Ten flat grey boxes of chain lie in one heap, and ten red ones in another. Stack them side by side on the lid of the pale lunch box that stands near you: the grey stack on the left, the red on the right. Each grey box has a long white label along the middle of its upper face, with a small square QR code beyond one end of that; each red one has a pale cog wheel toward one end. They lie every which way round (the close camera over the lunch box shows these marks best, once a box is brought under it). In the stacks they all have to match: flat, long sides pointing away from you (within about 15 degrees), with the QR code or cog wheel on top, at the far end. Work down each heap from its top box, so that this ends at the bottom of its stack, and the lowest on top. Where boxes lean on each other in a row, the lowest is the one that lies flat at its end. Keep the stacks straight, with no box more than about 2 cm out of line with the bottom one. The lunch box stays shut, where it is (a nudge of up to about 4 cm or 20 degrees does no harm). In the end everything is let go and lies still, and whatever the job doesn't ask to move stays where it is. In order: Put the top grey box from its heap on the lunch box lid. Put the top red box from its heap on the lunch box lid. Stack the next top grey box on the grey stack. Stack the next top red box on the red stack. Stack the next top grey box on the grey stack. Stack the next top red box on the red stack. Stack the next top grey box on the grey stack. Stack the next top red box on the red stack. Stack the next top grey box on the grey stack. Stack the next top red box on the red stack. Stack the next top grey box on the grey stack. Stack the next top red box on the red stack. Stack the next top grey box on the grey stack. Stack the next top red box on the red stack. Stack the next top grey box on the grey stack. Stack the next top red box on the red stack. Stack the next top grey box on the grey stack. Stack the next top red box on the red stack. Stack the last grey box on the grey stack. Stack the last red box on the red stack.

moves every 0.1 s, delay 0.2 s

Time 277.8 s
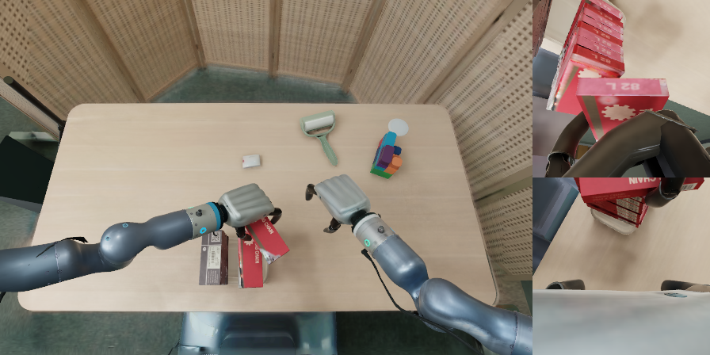C570 R528667290458588479456500590074e603592223 L494670281530582452586500552056e399592248

L490504479499527500490
L491505480498522500490
L493510484498514499490
L496514488499507499490
L498515493
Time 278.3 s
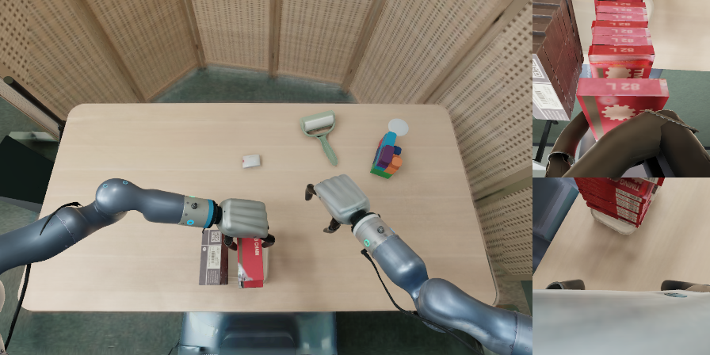C570 R528667290458588479455500589074e603592224 L488674272503582443600501507056e401598249

L499514497
L499511499
L500508499
L500504499
hold
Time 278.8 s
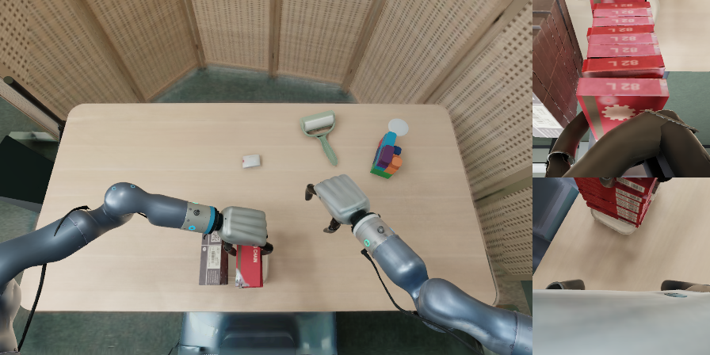C570 R528667290458588479455500589074e603592224 L487680270501582443600500502056e403604249

hold
hold
L500500499500500500518
L500500500500500500518
L500499500500500500512
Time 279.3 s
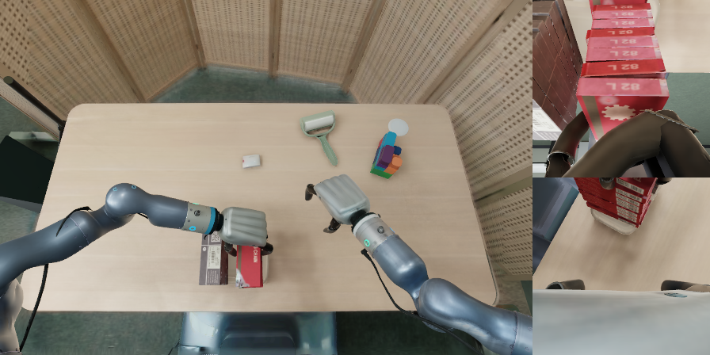C570 R528667290458588479455500589074e603592224 L487681270501582443600500502056e403605249

L499500500500500500505
hold
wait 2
L500488500
L500477500
L482469502
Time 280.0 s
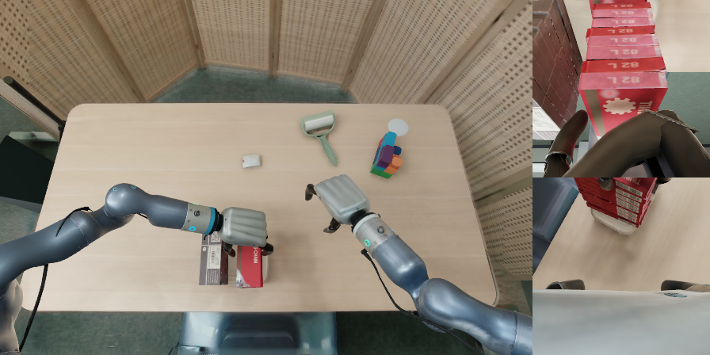C570 R528667290458588479455500589074e603592224 L487680269501582443600500502062e402604248

L463468502
L451474502
L450480499
L461487499
L473491501
